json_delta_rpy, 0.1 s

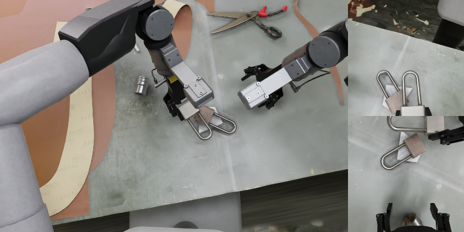R 409 -173 75, -2 35 -94, 85 50 17, 69. L 365 -10 70, -44 -28 -85, -54 84 0, 47. Camera 154 6 867, 24 3 -97, 0 -100 -3

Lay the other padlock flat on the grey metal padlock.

{"right": {"position": {"x": 4.2, "y": -6.6, "z": 0.5}, "rotation": {"roll": -2.3, "pitch": -1.3, "yaw": 5.3}, "grip": 1.00}, "left": {"position": {"x": 3.2, "y": -5.5, "z": -2.5}, "rotation": {"roll": 0.0, "pitch": 0.0, "yaw": 0.7}, "grip": 0.47}}
